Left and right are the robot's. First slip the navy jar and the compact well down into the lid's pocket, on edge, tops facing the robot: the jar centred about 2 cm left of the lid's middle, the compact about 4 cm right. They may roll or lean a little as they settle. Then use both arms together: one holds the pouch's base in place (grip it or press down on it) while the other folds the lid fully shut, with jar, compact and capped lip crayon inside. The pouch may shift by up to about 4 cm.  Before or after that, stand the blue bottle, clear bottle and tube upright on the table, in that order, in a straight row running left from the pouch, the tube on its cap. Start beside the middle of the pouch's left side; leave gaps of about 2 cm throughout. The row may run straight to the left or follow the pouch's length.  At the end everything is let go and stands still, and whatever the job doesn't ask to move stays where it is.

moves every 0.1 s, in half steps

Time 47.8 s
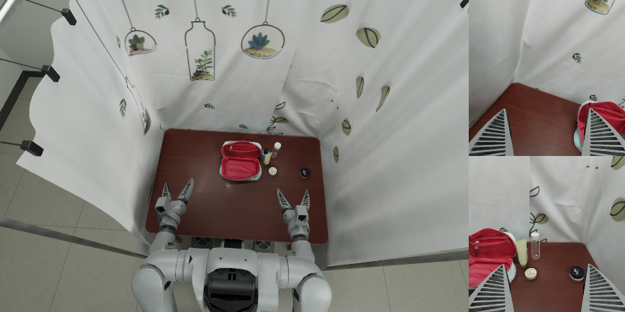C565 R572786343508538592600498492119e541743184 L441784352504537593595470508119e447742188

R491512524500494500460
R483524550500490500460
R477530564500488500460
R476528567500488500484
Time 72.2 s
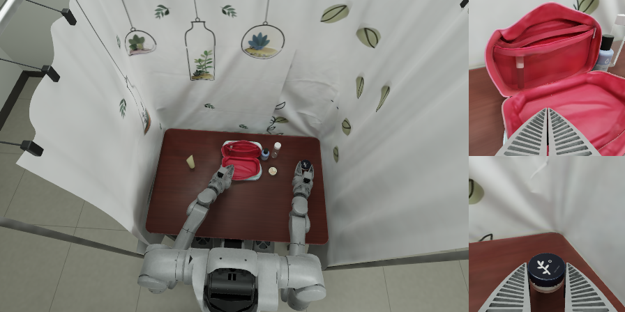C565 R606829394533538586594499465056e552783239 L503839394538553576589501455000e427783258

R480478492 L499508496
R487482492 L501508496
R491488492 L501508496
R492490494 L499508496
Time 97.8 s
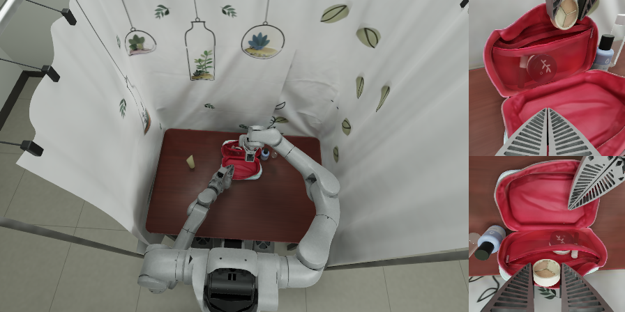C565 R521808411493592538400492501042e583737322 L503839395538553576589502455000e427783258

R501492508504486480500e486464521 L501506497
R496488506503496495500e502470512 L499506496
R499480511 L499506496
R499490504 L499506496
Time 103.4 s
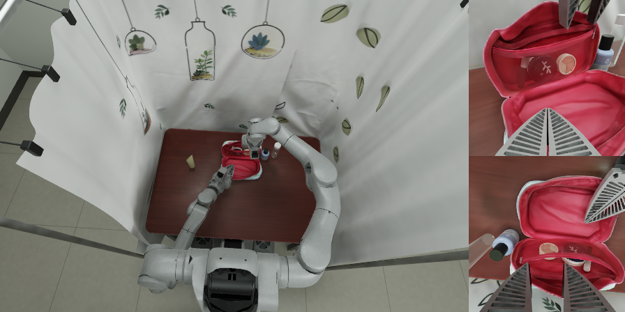C565 R527808409497596527400498493050e580724328 L503839395538553576589502455000e427783258

R499468503e513478502 L499506496
R496492501 L499506496
R494492502 L499506496
R492494501 L499506496
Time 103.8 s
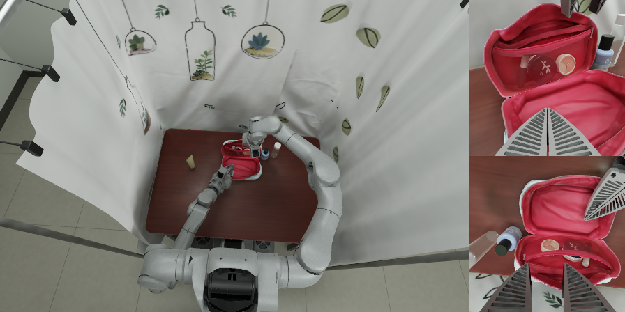C565 R527806410497596528400499493050e582722328 L503839395538553576589502455000e427783258

R493496498 L499506496
R493498498 L499506496
R496498499 L499506498
L499506496
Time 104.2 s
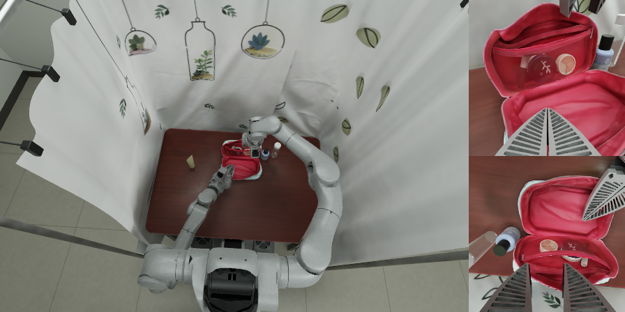C565 R526806409496596527400498493050e582722328 L503839395538553576589502455000e427783258

L499506496
L499506496
L499506496
L499506496
R497486518503512510495 L491486484
R493470536509526520495 L482466472
R492478540509528520489 L471454461
R492496532506524517489e515496495 L467448456
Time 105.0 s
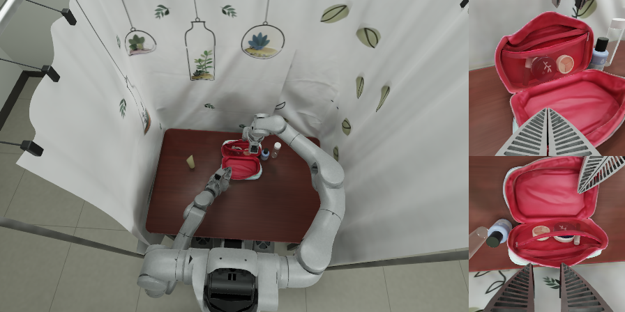C565 R524801416489594533401486508038e585722327 L498834388537554576589502455000e424781252

R490500526504520513489e510494497 L468456454
R487498538507526515489 L473474456
R476508543506530519489 L474490458
R473528538505532522489 L486500475
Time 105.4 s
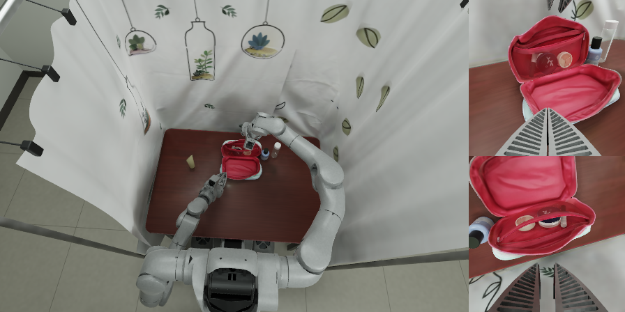C565 R520801424485590540407473525019e585724327 L492832379537555575589502455000e420779243

R471538535504532520489 L498504492
R474550530504532520491 L501506502
R475558527504530520494 L501508502
R491534497502530518495 L500506500
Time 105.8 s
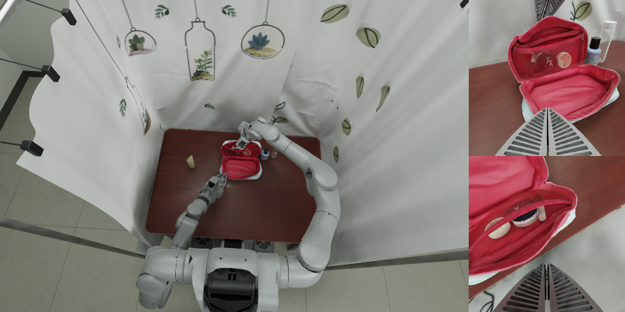C565 R515808430481586547420459543001e583732325 L492832379538553576589502455000e419778242

R498504469502532518500 L497506499
R505494456500532519500 L497504499
R505498452498530520500e541516472 L497504499
R505500452497530518500e536514474 L497504499
